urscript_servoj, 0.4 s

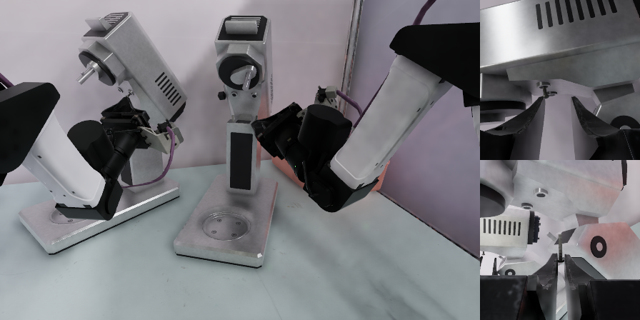R joints 22 109 43 82 20 40, 480 -156 221, 97 2 24, 18 -70 -69, 7. L joints -20 140 81 88 9 80, 591 108 246, 76 -43 48, 37 -32 -87, 25. Camera -114 55 399, 89 -25 -38, -27 -96 2
servoj([0.3872, 1.9072, 0.7436, 1.4232, 0.3510, 0.7035]) # right
rq_move(236) # right
servoj([-0.3424, 2.4359, 1.4084, 1.5407, 0.1543, 1.3889]) # left
rq_move(183) # left

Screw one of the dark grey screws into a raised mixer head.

servoj([0.3169, 1.7173, 0.5796, 1.1568, 0.1870, 0.6339]) # right
rq_move(255) # right
servoj([-0.3101, 2.3594, 1.3558, 1.5224, 0.1991, 1.0999]) # left
rq_move(181) # left
